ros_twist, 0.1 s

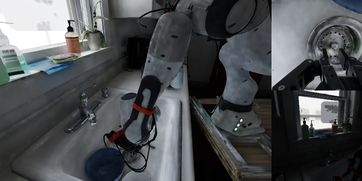R 480 54 -179, -4 1 -100, 81 -58 -3, 26. Camera 457 510 433, 1 -88 -47, -100 -1 0

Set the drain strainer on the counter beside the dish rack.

twist: {linear: {x: 0.000, y: 0.005, z: -0.049}, angular: {x: -0.01, y: 0.02, z: 0.00}}
gripper: {position: 0.026}
